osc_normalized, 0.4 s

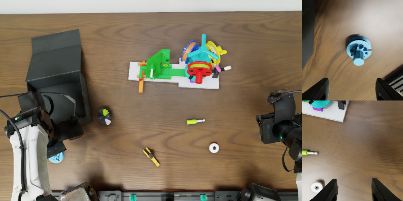R 234 -271 215, 58 10 -81, 18 -98 0, 35. L 172 366 117, -5 21 -98, -87 -49 -6, 48. Camera 42 40 915, 33 2 -94, 0 -100 -2

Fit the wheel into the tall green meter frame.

[0.002, -0.002, 0.006, 0.000, 0.000, 0.000, 0.22, -0.021, 0.023, -0.093, -0.003, 0.016, -0.011, -0.05]
